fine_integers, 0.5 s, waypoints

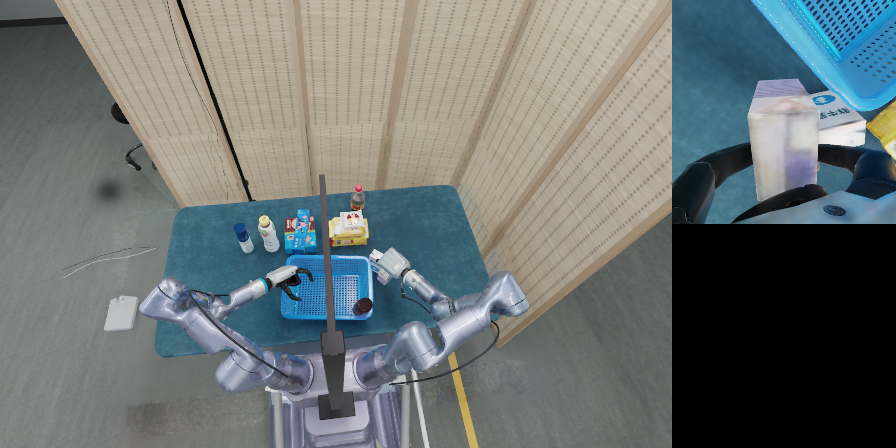R 362 -236 179, 24 -6 -97, 75 65 14, 37, tips 8 93 119, -2 125 141, -14 79 95, -27 82 77, -43 81 68. L 295 83 202, -47 -77 -43, 84 -54 5, 73, tips 8 81 132, 23 141 144, 25 77 89, 38 78 75, 54 78 64. Camera -197 0 1331, 56 -4 -83, -8 -100 -1
36165,-23596,17903,12238,26287,694,3716,799,9284,11915,-175,12517,14137,-1377,7886,9549,-2662,8213,7668,-4264,8055,6802,29466,8312,20216,20168,10544,-12332,7331,833,8058,13195,2344,14124,14375,2496,7691,8865,3826,7758,7517,5364,7783,6397

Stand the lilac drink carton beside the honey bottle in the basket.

36618,-17613,19903,6918,28378,577,1828,798,9276,11928,-172,12578,14151,-1376,7886,9548,-2662,8213,7668,-4264,8055,6802,29540,8267,20225,20159,10541,-12337,7970,810,8167,13104,2346,14089,14377,2496,7691,8864,3826,7758,7517,5365,7783,6398
